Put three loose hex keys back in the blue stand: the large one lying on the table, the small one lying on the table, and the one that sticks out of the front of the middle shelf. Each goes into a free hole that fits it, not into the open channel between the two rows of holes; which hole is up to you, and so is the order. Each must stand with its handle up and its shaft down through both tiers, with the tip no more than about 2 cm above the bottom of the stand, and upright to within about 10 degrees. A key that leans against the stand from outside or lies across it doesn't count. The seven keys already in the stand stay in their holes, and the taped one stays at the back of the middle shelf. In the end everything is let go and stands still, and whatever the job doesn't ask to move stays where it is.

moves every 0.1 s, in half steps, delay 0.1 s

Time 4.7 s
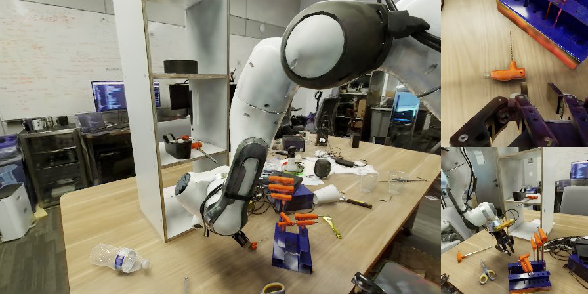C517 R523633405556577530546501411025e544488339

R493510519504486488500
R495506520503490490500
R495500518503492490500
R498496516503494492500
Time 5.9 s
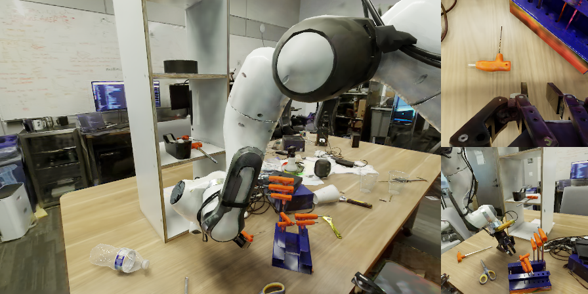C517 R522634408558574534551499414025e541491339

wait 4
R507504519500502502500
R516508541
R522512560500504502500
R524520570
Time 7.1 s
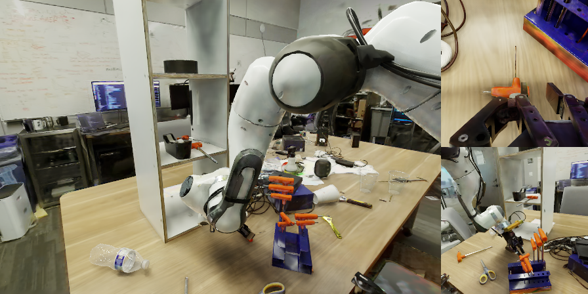C517 R529635422560572533549499413025e543496344

R505526537497500506500
R503524533497500506500
R506526527497500506500
R507528519499502508500
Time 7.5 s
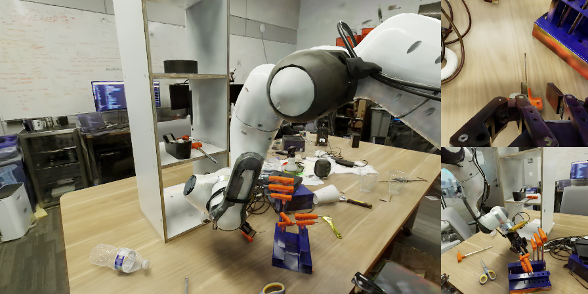C517 R531637427561572533549499413025e543499346

R504526513499500508500
R499526508499500508500
R497524506499500508500
R493524505499500508500
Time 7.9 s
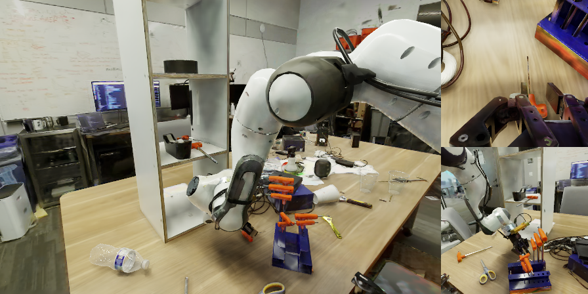C517 R533639428561572533548499412025e543501347

R493524505499500508500
R493524505499500508500
R493524505499500508500
R493524505499500508500
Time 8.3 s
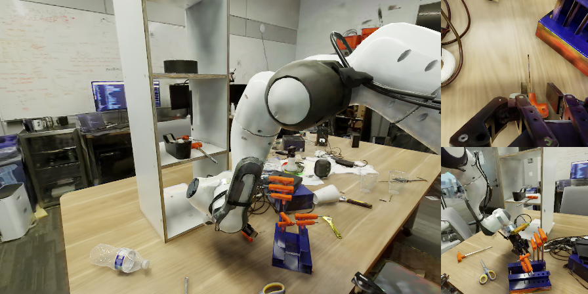C517 R533640428561572533549499413025e543502348

R493524505499500508500
R493520503499500508500
R493518503499500508500
R493516503499502508500
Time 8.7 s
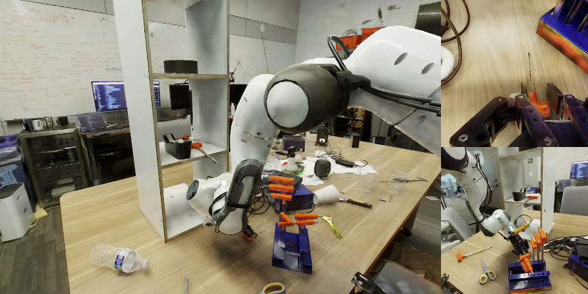C517 R533641428561572533549498413025e542503348

R493514503499502510500
R493514503499502510474
R496512501499502508474
R498508500499502506478
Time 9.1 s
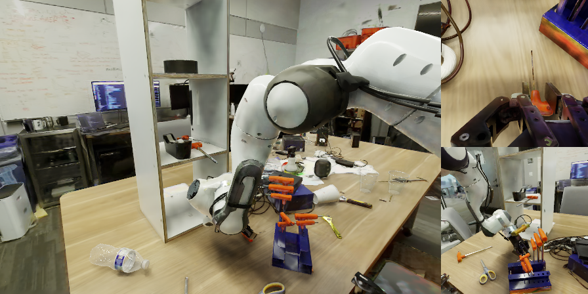C517 R532643429560573533549500413013e543503348

R499506496499502504487
R497506493500502502488
R497506492500502502488
R497506492
R497506492
R497506492
R497506492
R497506492
R499506492
R499506494
R499506492
R499506492
R499506494
R499506494
R499506494
R499488492
R497472492
R499434480495500509490
R501396466490500515490
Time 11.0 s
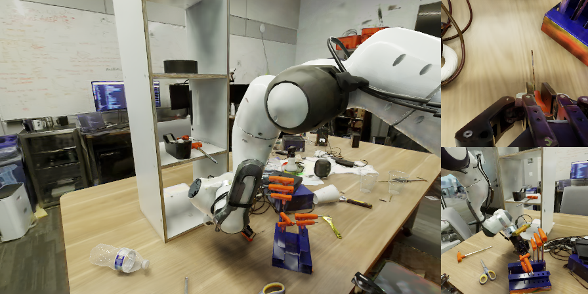C517 R531642429559574533549500413012e544502348

R510358443482500524490
R517332422475498531490
R522362428479498523490
R530360417478496527490
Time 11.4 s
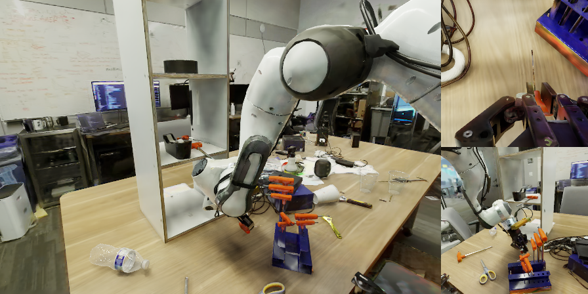C517 R529626425547584527547501412012e552486346

R529362407476496529490
R531358399473494535490
R530384419478494525490
R536378420480492527490
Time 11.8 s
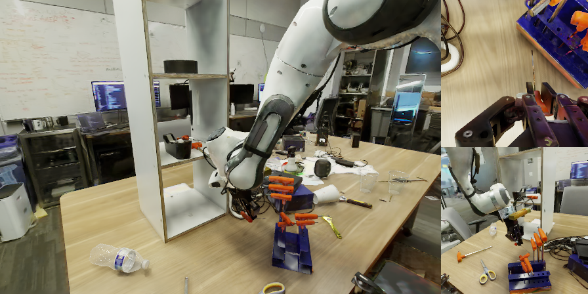C517 R530610416533593517547500412012e565470339

R545386424478492529490
R551384422475492533490
R570388433475492535490
R583392441477492535490
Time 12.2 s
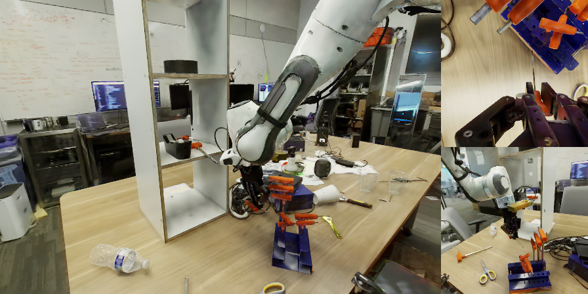C517 R533598409519598508547498412012e576459332

R596410453479492533490
R600426462479492531490
R582448465484490524490
R583462471483490522490
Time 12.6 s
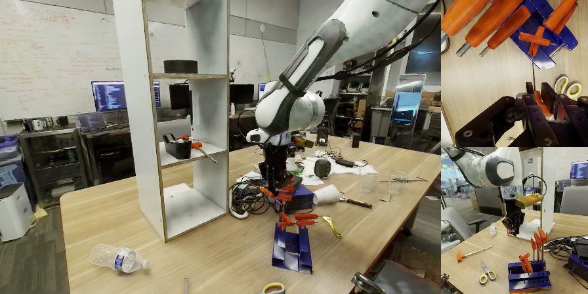C517 R547585407499600498548499412012e588452322

R584470476481490520490
R584474480481490520490
R591476489481492522490
R590478493483492522490
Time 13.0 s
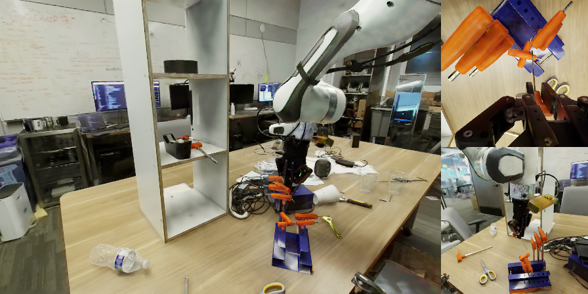C517 R559584408489599492548498413012e593451320

R589478499483490522490
R563478497485490518490
R561482501483490520490
R560486505483490522490
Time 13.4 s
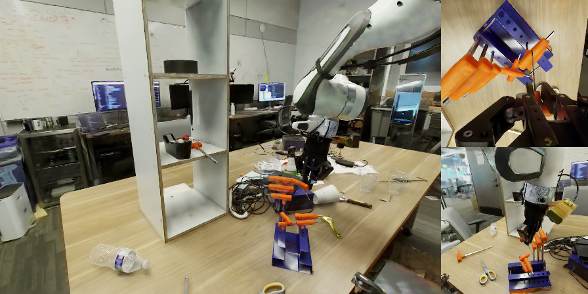C517 R573582410481597488549498413012e596451321

R571490512480490523490
R555494510483490520490
R551508521480490525490
R544522531477490531490
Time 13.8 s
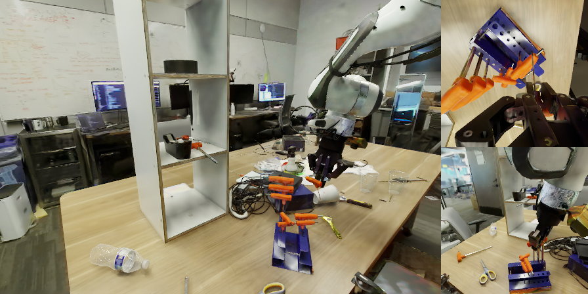C517 R584582412472594482549498413012e598453326

R527520526480490527490
R511540534478490529490
R488552539477490533490
R474554539477490533490
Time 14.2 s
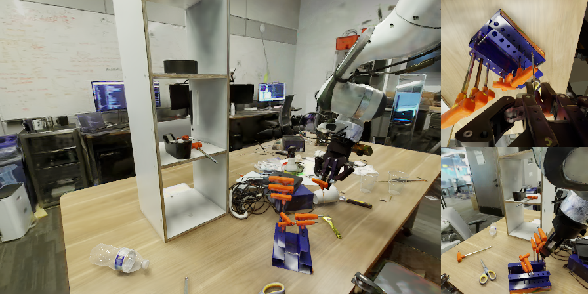C517 R588586416462589475550497413012e600458336

R466560538479490533490
R463558533481488532490
R462548529484490528490
R464536523484490526490
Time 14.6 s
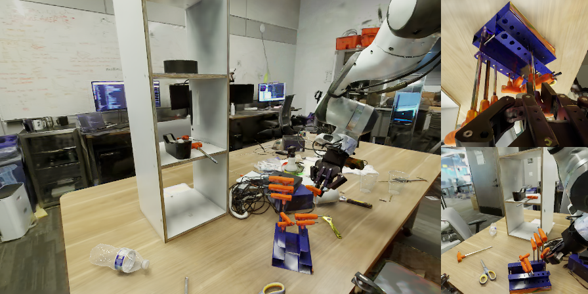C517 R585598422451581467551496414012e600469351

R472516514489490521490
R473506504492490515490
R474498496494492511490
R471494488496492512490e513506506
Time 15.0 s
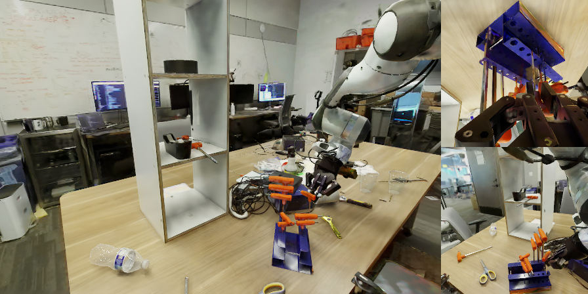C517 R582604424448577464552495414012e602475357

R472494486497492510490e516502502
R476496484497492510490
R484500484497494506490
R486504484497494504490
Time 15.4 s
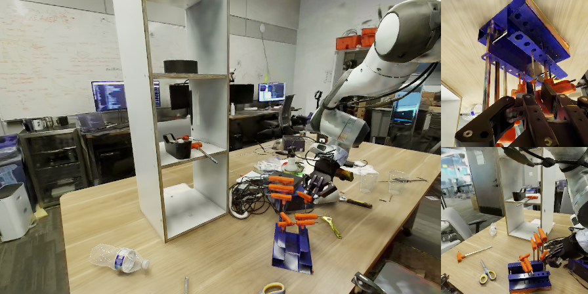C517 R579604424445575463552497415012e603476358

R486504484498492502490
R488500486500492502490
R490496486500494502490
R494494487500494502490
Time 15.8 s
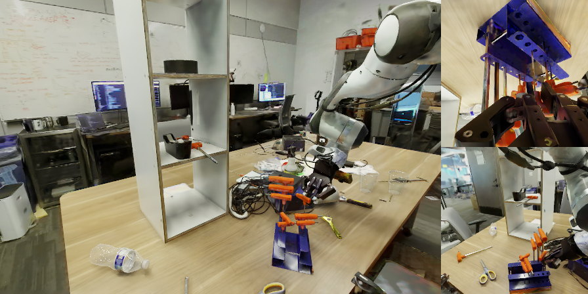C517 R578606423445575463552496415012e603477359

R496492487500494502490
R496492487500494502490
R496492487500494502490
R496492487500494502490
R498492488500494502490
R500492488
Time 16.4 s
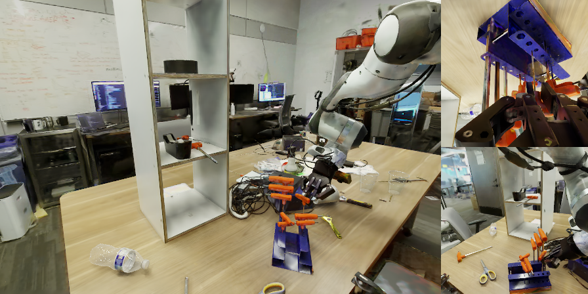C517 R577606423445574463553497415012e603477359

R501492490
R501492492
R501490494
R501490494
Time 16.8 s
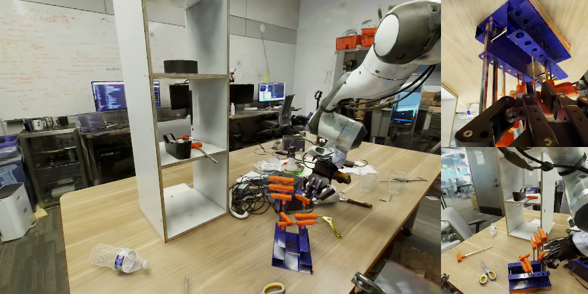C517 R577606422445574462554497416012e603477359

R501492496
R500496498
hold
hold
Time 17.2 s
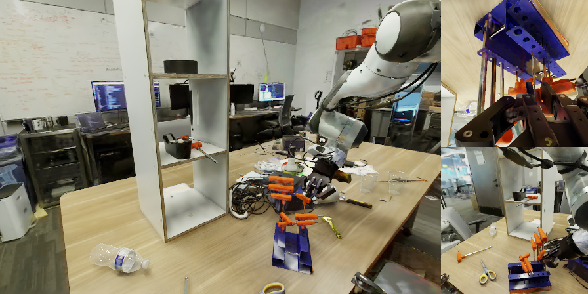C517 R577605422445574461555497416012e603476358

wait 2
R500508498
R499512496
R499516496
R497518495
R494518497
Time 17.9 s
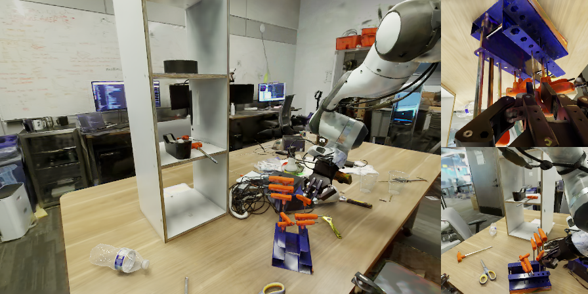C517 R577605420445573460555496416012e603476358

R494518501
R495516505
R497514508e508504503
R499514510
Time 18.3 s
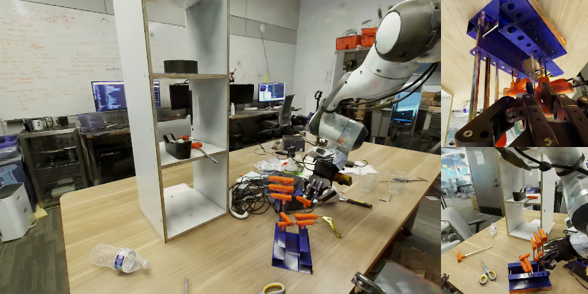C517 R577606419445573460555496417012e603476358

R501514510
R503512510
R501510506
R499508504
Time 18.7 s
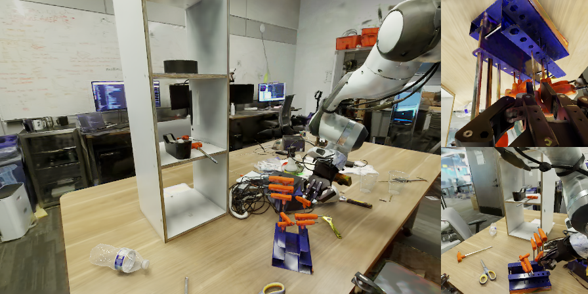C517 R577607420445574461555497416012e604476358

R500508502
R500506502
hold
hold
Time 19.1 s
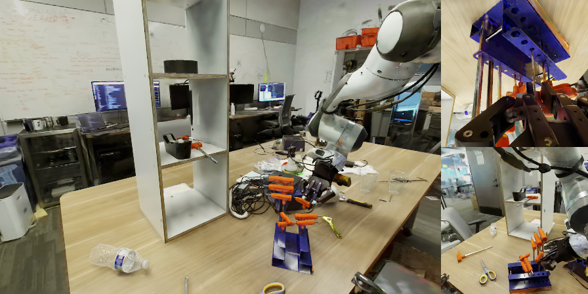C517 R577608420445574461555497416012e604477358

hold
R499498504
R499498504
R499498504
R499498504
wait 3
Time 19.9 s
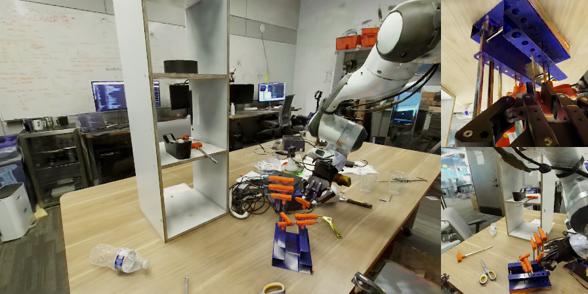C517 R576608420445574462555497416012e604477359

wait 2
R499500496
R497498493
R495498493
R495500491
R495502491
R495504491
R497506492
R497506492e512498498
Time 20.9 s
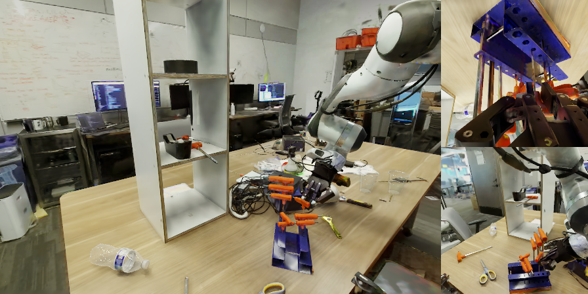C517 R576608420445574461555497417012e604477359

R497506492e514498498
R499508494
R501508494
R501510496
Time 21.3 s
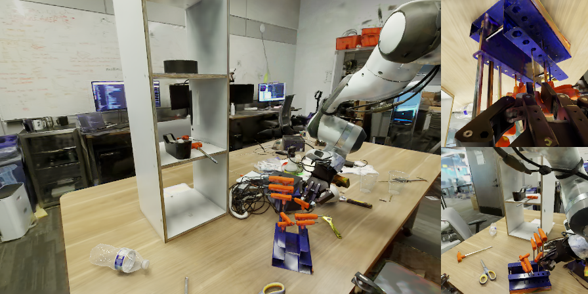C517 R576609420445573461555497417012e605478359

R501508496
R499506496
R501504496
R501502496
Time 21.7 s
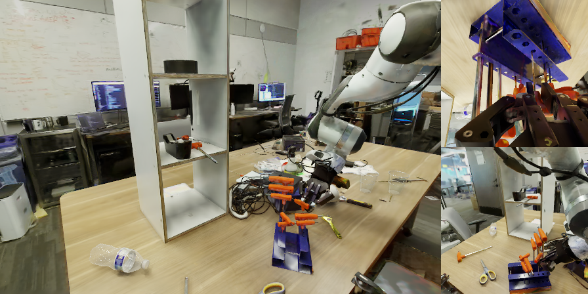C517 R576609420445574461555497417012e606478359

R501502496
R501502494
R501500494
R501498494
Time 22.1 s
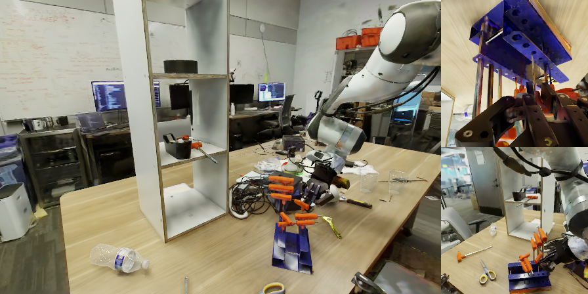C517 R576610420445574461555497416012e606478359

R501496496
R500496498
R500494500
R500494500
R500494500
R500494500
R500496498
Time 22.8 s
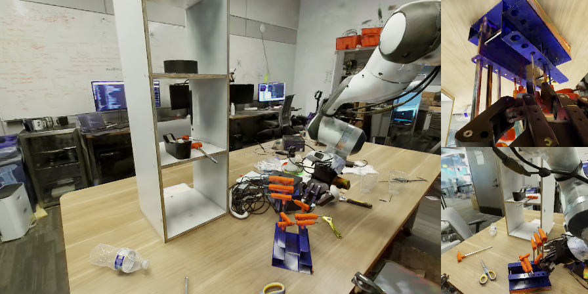C517 R576610419445574461555497416012e606478359

hold
hold
hold
hold
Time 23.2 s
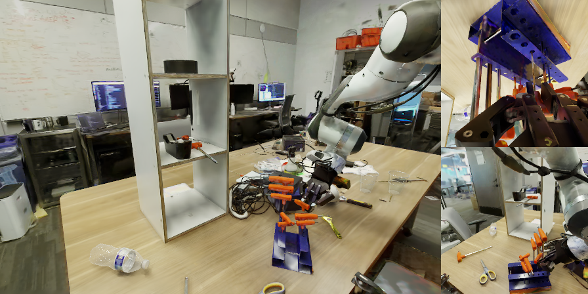C517 R576610419445574461555497416012e606477359

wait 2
R500508502
R500514502498500500490
R502528502
R501540504
R501550504
R501554504
R501552506e518538527
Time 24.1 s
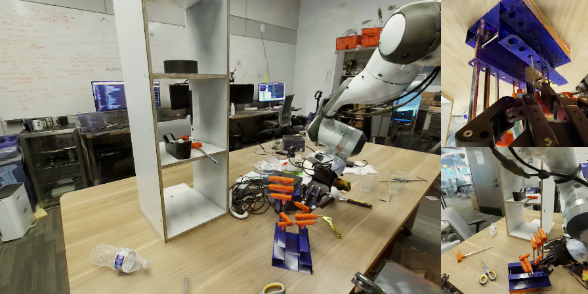C517 R576613418445574461554496416012e606479360

R501548508e521538525
R501538508
R501532510
R499528510
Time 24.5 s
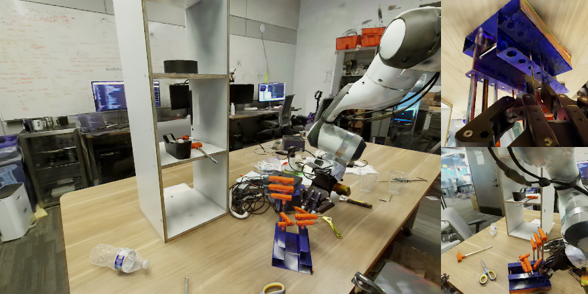C517 R576617418445574462554496416012e608481361

R499528510
R499530510
R501532510
R501534510e520534519
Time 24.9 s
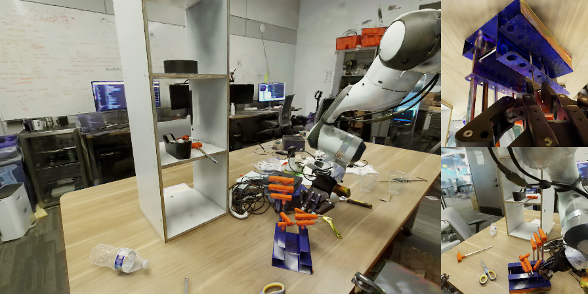C517 R576618418445574462554496416012e609482362

R501532510e522534519
R501530510
R499526510
R498522512
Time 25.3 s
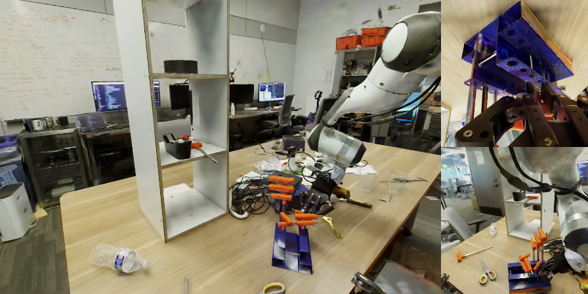C517 R576620418445574462554497416012e610483362

R498520512
R498520512
R498518512
R499516510
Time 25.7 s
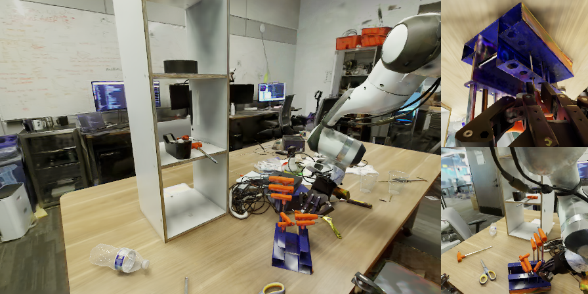C517 R576621418445574461554496416012e610484363

R499512508
R499506504
hold
R500496500
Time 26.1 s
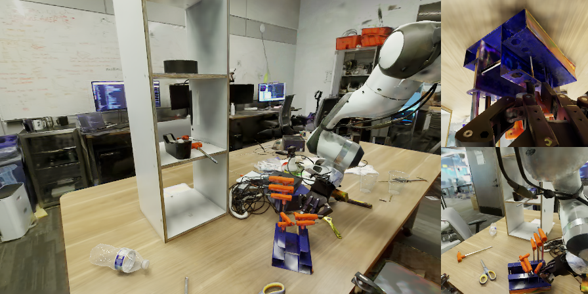C517 R576623419445574461554496416012e611486364

R500496500
R500496500500500500514
R500496500500500500513
R500496500500500500513
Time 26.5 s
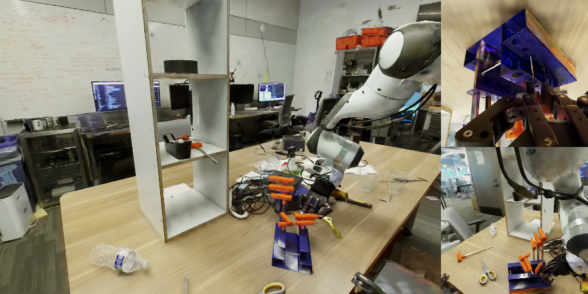C517 R576623420445574461555496416020e611486364

R501496496498500500505
R499498494
R499498494
R501498494
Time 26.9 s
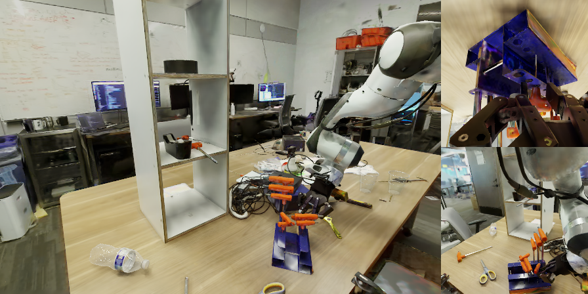C517 R576623420445574461554496416025e611486364

R501498496
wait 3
R513498506
R526498516
R539490524
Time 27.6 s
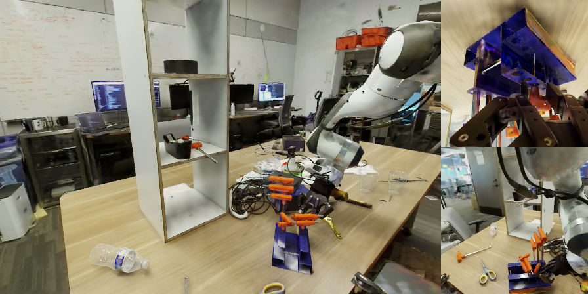C517 R577623420445574460555495416025e611486364

R544486531
R537490525
R540478530
R544468534e527508498
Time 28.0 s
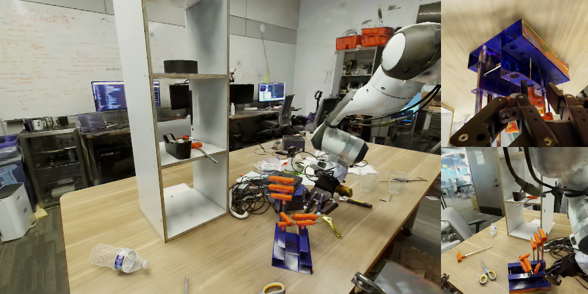C517 R583620423445574460554495416025e613486364

R534472529e524506499
R521482521
R504494513
R495502505
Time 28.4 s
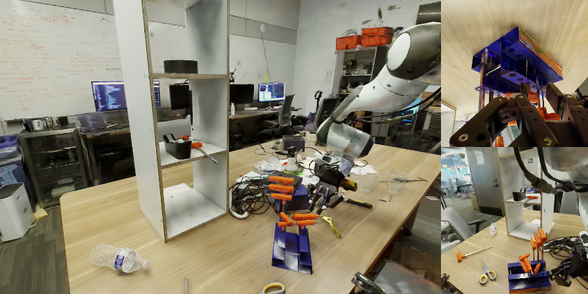C517 R588616426446574460554495416025e615487364

R491504505
R491504505
R495502505
R499502504
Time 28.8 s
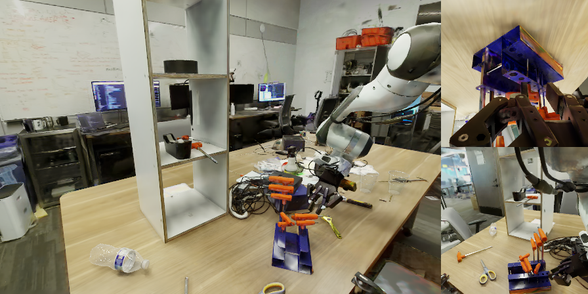C517 R587616426446574460555495416025e616487364

hold
hold
hold
hold
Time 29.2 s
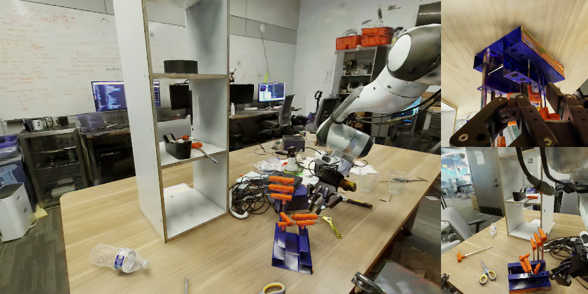C517 R587616427445574460554495416025e616487364

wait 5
R488488514500508498500
R473476531501514496500
R449450559499528490500
R427430585500540486500
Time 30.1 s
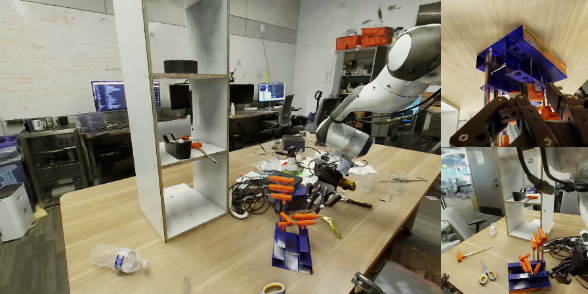C517 R585615429445574462551493414025e615487364

R413414603501550482500
R406406608501554480500
R406406606501556480500
R410408604501556482500
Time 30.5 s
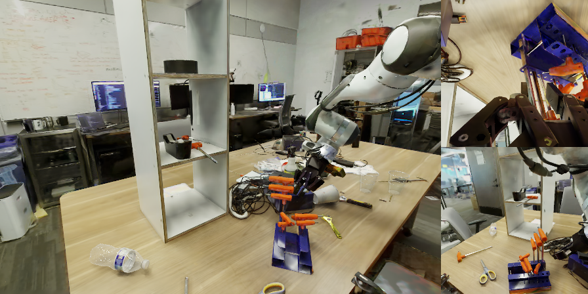C517 R572603444444579473529488405025e609484363

R415412603501556482500
R418414606501556482500
R417416597501556482500
R417418589501558482500
